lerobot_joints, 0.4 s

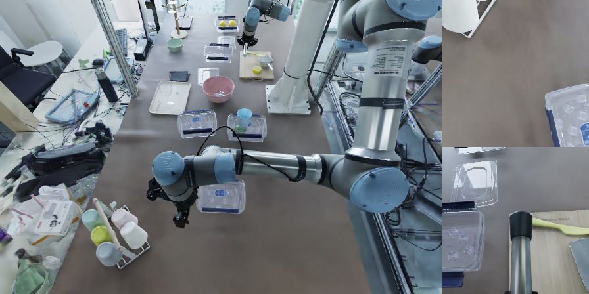R joints 18 -68 131 -139 92 168, 267 -323 176, 5 -50 -87, -100 5 -8, 23. L joints -94 -93 -91 -77 -137 22, 486 843 251, -6 -3 -100, -23 -97 5, 88. Camera 368 1123 1015, 3 -59 -81, -100 -4 0
{"right_j1.pos": 17.8, "right_j2.pos": -67.8, "right_j3.pos": 131.0, "right_j4.pos": -138.6, "right_j5.pos": 91.7, "right_j6.pos": 167.9, "right_grip.pos": 26, "left_j1.pos": -94.4, "left_j2.pos": -92.8, "left_j3.pos": -91.3, "left_j4.pos": -77.5, "left_j5.pos": -137.4, "left_j6.pos": 22.5, "left_grip.pos": 100}

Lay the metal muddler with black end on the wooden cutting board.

{"right_j1.pos": 17.2, "right_j2.pos": -72.5, "right_j3.pos": 135.9, "right_j4.pos": -139.9, "right_j5.pos": 92.6, "right_j6.pos": 170.9, "right_grip.pos": 0, "left_j1.pos": -94.4, "left_j2.pos": -92.8, "left_j3.pos": -91.3, "left_j4.pos": -77.5, "left_j5.pos": -137.4, "left_j6.pos": 22.5, "left_grip.pos": 100}
